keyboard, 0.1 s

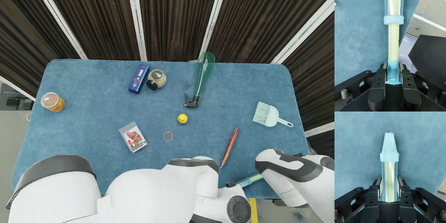R 460 845 26, -1 100 0, 34 0 -94, 26. L 191 848 -74, 0 100 0, 34 0 -94, 18. Camera 870, 1 94 35, 100 -1 0

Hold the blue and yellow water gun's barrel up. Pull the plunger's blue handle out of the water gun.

R> r1 x26 L> r2 x18
